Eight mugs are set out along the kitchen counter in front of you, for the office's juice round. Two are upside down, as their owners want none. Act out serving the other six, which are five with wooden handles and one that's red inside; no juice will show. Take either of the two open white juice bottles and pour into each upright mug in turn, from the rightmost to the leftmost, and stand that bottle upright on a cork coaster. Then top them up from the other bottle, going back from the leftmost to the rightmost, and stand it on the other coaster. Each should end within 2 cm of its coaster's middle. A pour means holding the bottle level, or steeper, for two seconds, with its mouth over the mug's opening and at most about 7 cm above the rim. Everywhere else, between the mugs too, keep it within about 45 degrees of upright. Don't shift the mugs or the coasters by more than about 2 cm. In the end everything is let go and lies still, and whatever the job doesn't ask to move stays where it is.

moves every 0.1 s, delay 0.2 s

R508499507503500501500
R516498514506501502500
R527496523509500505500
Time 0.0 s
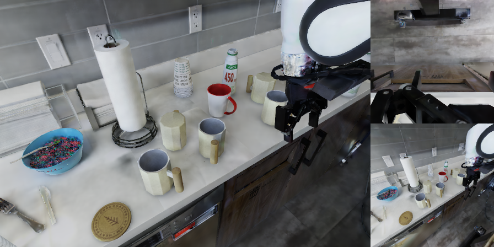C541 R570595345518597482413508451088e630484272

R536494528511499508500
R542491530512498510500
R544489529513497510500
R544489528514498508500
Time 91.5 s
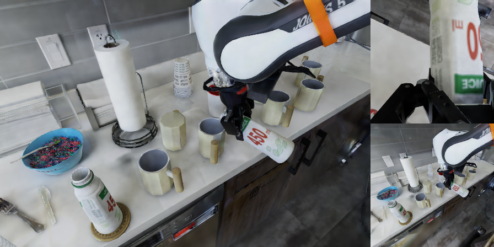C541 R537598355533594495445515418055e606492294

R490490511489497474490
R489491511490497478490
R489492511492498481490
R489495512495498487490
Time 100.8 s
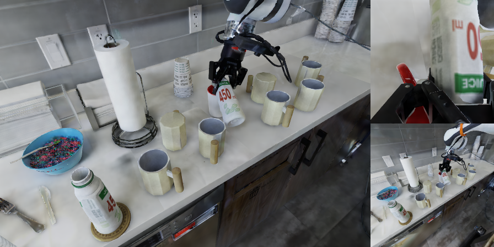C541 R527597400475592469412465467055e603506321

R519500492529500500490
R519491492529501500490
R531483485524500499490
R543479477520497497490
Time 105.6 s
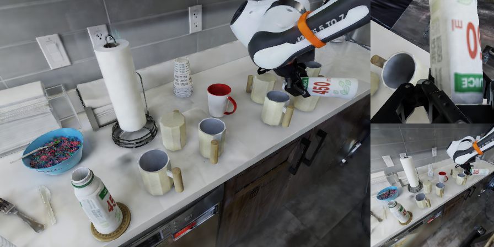C541 R598593398573569499465536413055e609496308

hold
hold
hold
hold
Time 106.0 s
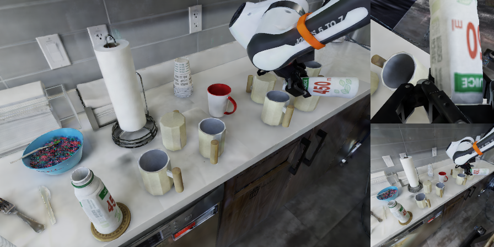C541 R598593397574567500468535412055e608496308

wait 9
R499504500502500506490
R500507500504500512490
R499511500507500519490
R500513496509500525490
R502512491510500528490
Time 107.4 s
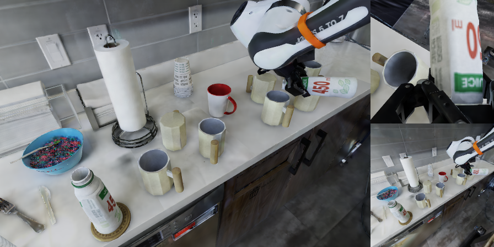C541 R598594399572570501467535412055e609495308

R502510487511500529490
R502509485512500530490
R500508484512500530490
R499507483511500530490
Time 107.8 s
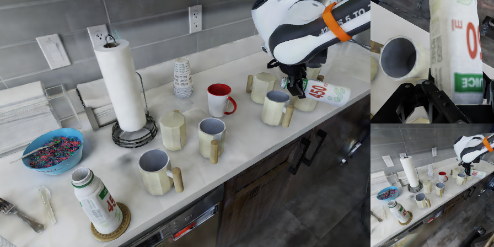C541 R598597402556582507460534415055e615492303

R497507484511500530490
R495505485511500530490
R494503486511500530490
R494496487511500529490
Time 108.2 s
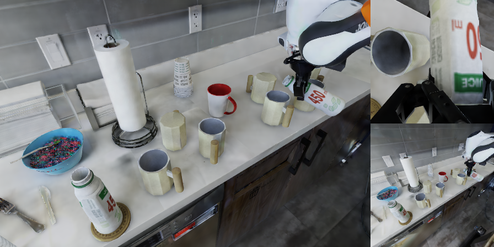C541 R597600402530594517450531419055e624487293

R495490488512501529490
R507487491511507526490
R519486494509513523490
R532489496506519518490
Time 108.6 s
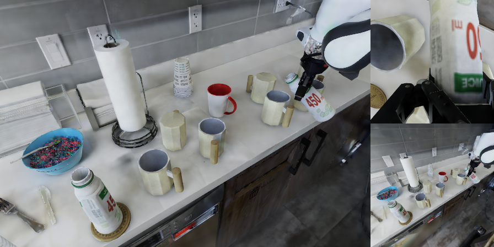C541 R595600402508596526443525422055e629486287

R539492498504522514490
R542495500502525511490
R542497501501527510490
R541499501499528508490
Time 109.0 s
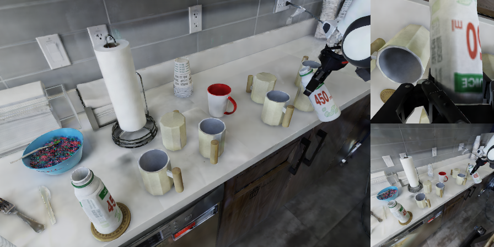C541 R605597404496595531427518434055e634485282

R541500502497528506490
R536504502492526501490
R532508504487523497490
R520507505489516497490
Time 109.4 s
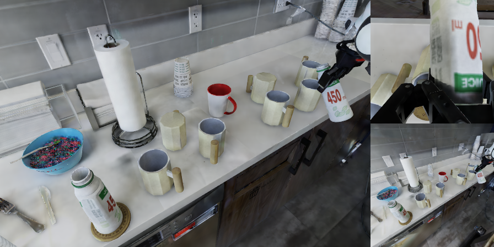C541 R617597406499595531413514452055e635485282

R512509504487510494490
R506511500483506491490
R505508497479504488490
R503504498478504487490
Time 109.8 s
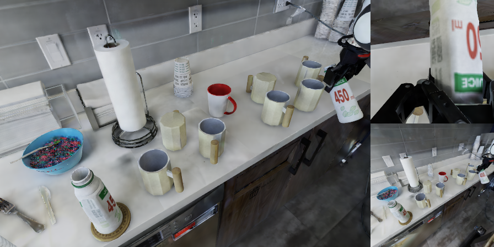C541 R625599405506598516407511465055e633486287

R502500500477503487490
R502498501477503486490
R502496503477503486490
R501495504477502485490
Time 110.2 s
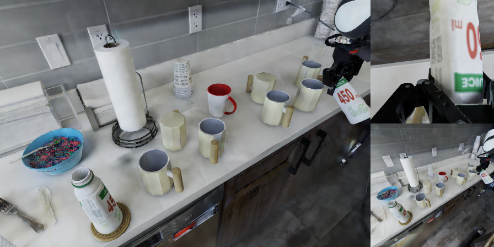C541 R626600402517598493408513463055e629488297

R500493506477502485490
R500492507476502485490
R500491508476501485490
R500489510476500486490
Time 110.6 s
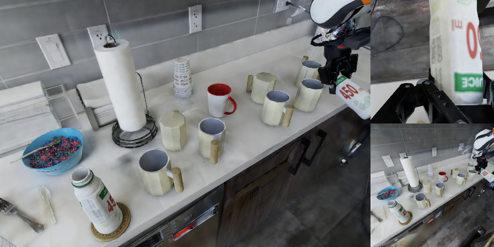C541 R627598401528592472409515460055e624493309

R500490511479500487490
R499490511482500489490
R499493511489500492490
R499495510494499495490
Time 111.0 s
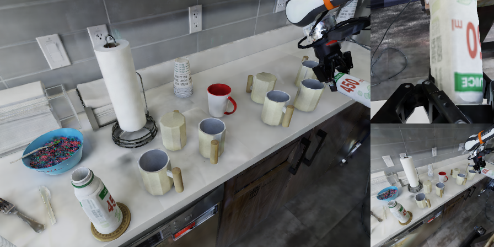C541 R627595400538578450411516457055e618503323

R500496508498499497490
R501494505
R501494503
R501494502
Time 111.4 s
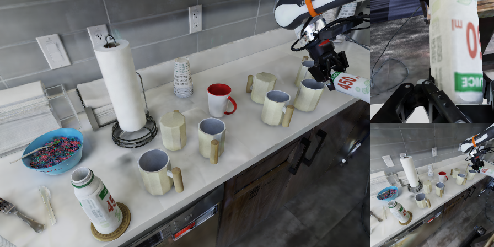C541 R626595402542571443412516455055e615510331

R501496502
hold
hold
hold
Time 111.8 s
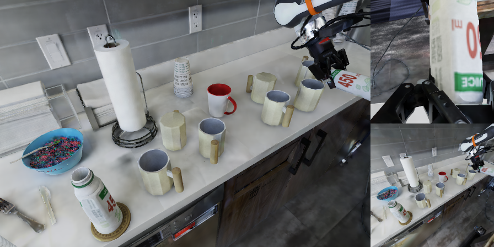C541 R627593403542570443412517455055e614510331

hold
hold
hold
hold
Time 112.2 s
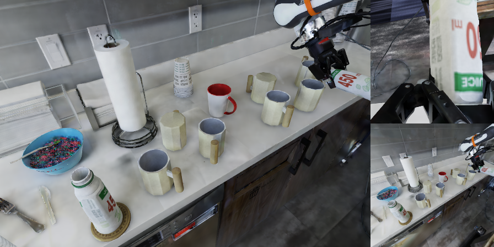C541 R627593403543570443412517455055e614510331

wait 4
R500504500506500503490
R500507500511500505490
R500511499518500509490
R499513494523501512490
R498511488526502514490
R496510483528503516490
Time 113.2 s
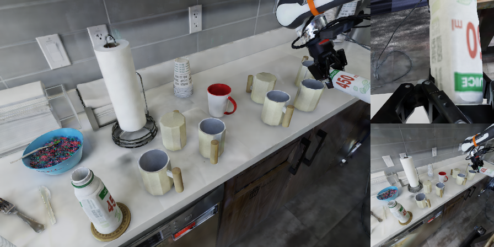C541 R627595407542576451413519454055e615508328

R494510481528504517490
R493510480528504518490
R492510480528504518490
R491509482528504518490
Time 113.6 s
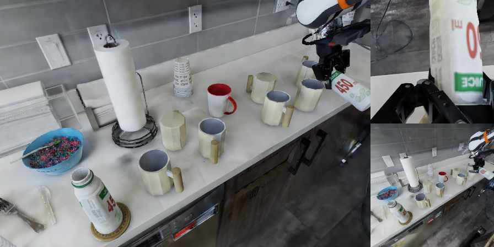C541 R628598409533590472411520458055e621497316

R490507483528504518490
R490504484528504518490
R491496487528504518490
R493489489528504518490
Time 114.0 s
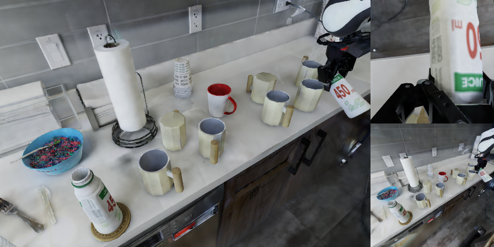C541 R627600410520598497409518462055e627490302

R503483497523504514490
R513480505518503510490
R519483516512503505490
R520487525509502502490
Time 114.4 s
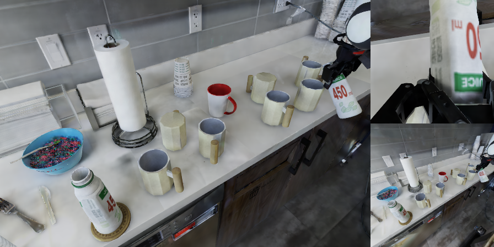C541 R628598412509597521407515467055e632486291

R518493533507502500490
R517496541506502499490
R516500547506502498490
R517503550505502497490
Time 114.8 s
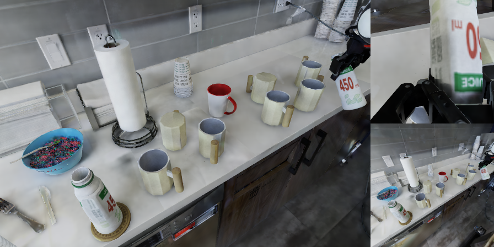C541 R635593418509596528406518470055e633486291

R517506552505502496490
R517507553505502496490
R517510553506501496490
R517512553506501495490
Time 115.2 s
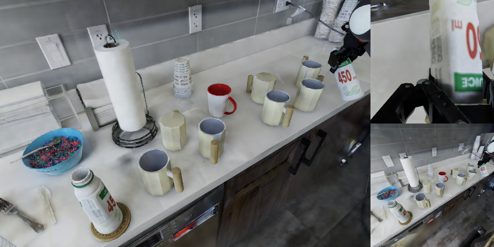C541 R640592431513594531407522472055e631489301

R517516548502501492490
R516519544499501490490
R511515532498502492490
R508513518492503490490
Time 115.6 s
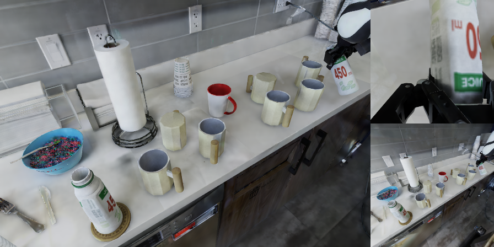C541 R645596444520592533409529472055e628494312

R506510507487503487490
R505503501483503484490
R503499500482503483490
R503496502482502482490
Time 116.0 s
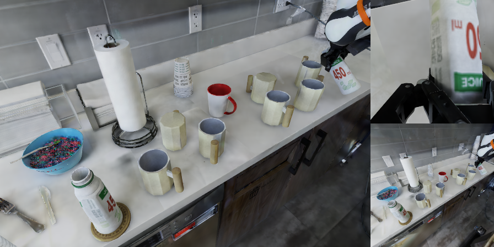C541 R648600448529592526412536468055e625499320

R505496504482501481490
R506495506482498481490
R506496508482495481490
R507494511482493481490
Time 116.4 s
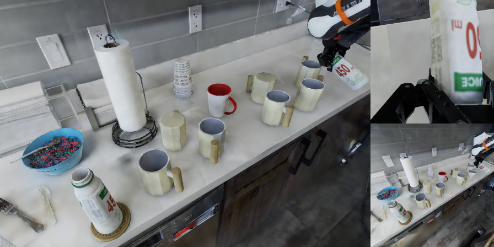C541 R649599446545589507420544460055e620505327

R507493512482492481490
R506492513482492481490
R506491513483491481490
R505492513485492483490
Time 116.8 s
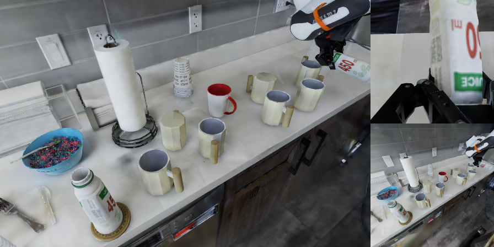C541 R651596447563577493434550444055e615515335

R504492512487492485490
R504495509492495490490
R504498507496498494490
R504499504
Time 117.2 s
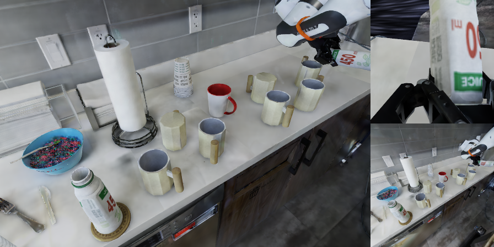C541 R651593450576563489448550431055e610524341

R504500503
R504500502
R503501501
R503502500
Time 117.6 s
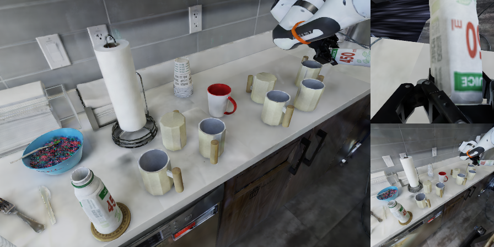C541 R652592451579560488451550429055e609527342

R502502500
R502502500
R501502500
hold
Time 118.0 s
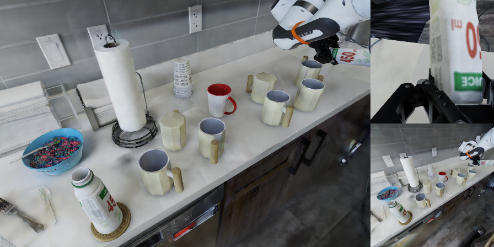C541 R652592451579560488451551429055e609527342

hold
R498501500
R498501500
R498501500
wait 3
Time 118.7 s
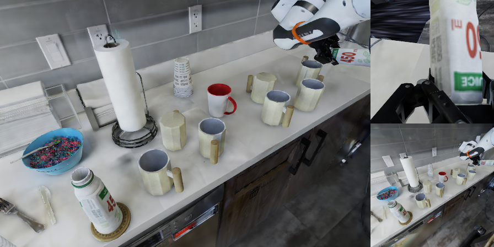C541 R653592451579560488451550429055e610528343

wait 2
R499503498503502505490
R498506496507504509490
R496509495512507514490
R495511494516509518490
R494511490519510520490
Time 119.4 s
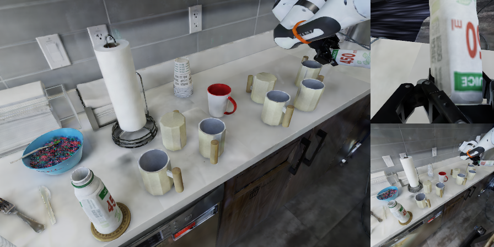C541 R652594451577563488448550431055e611527342

R494511487520510521490
R492511484520510522490
R490511482520510522490
R489511482521508522490
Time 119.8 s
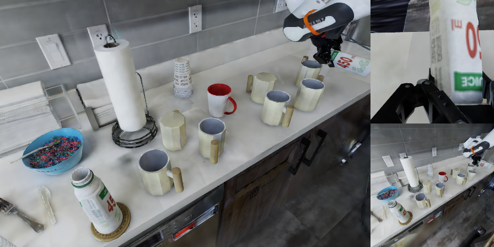C541 R652596453565576493434551444055e615521340

R488510483521507521490
R488509483522506521490
R488508483522504522490
R488504484522503522490
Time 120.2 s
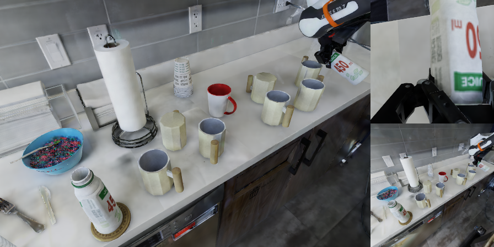C541 R651598453549587506422547459055e619511333

R488500483522503522490
R485489485520502521490
R481479487519502520490
R477469489515502516490
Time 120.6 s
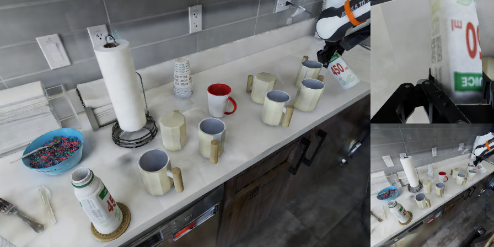C541 R649599455533591525413540469055e624503326

R474464491512501512490
R473462492509501509490
R472462494507501508490
R472464496506502507490
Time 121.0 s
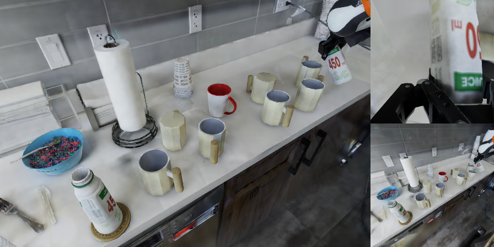C541 R645590457522590538409532475055e627498319

R472465497505503506490
R470467500504503506490
R468469501503503507490
R464475504504503508490
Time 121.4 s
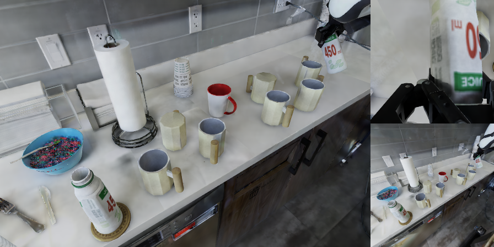C541 R637577459517588544407530477055e627495315

R462480507506503509490
R459488510507503511490
R458494514509503512490
R458500519512503513490
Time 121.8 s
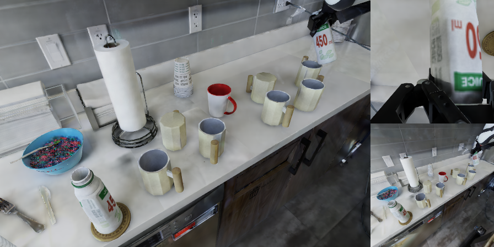C541 R627569462512586549406525479055e626495314

R459506523513503513490
R460515525514503513490
R462521526514503513490
R464527525514503513490
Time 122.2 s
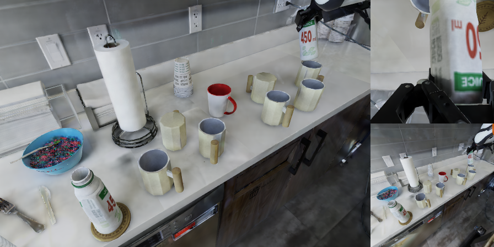C541 R616566467504582556403518481055e625496315

R467531523514503513490
R470533521514503512490
R473535520513503512490
R476537518512503511490
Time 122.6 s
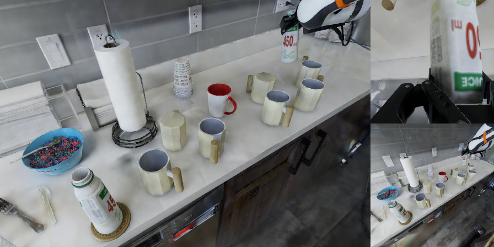C541 R604572477495573568402509484055e621501322

R480536516511503509490
R487527512508503507490
R491524509506502505490
R493520508504502504490
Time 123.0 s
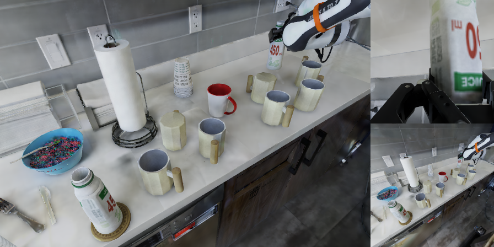C541 R597581482490565575401502485055e619507329

R495518507504502503490
R497513505503502503490
R497512503503502503490
R498511502503502503490
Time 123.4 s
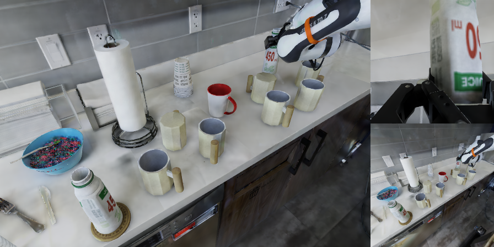C541 R595589484489563577401501485055e618511333

R499511501502502503490
R499511500502502502490
R499510500502502502490
R499510500503502502490
